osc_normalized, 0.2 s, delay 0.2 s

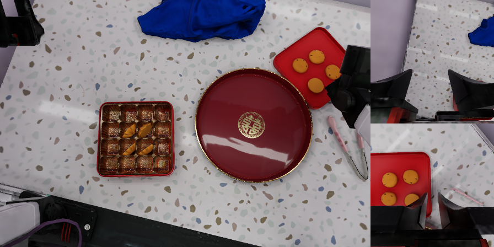R 461 -331 51, 51 -49 -71, -68 -74 2, 27. L 370 416 219, 68 15 -71, 22 -98 0, 89. Camera 145 19 735, 21 4 -98, 22 -97 1

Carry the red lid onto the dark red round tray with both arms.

[-0.003, 0.000, -0.046, 0.000, 0.000, 0.000, 0.36, 0.000, 0.000, 0.000, 0.000, 0.000, 0.000, -1.00]
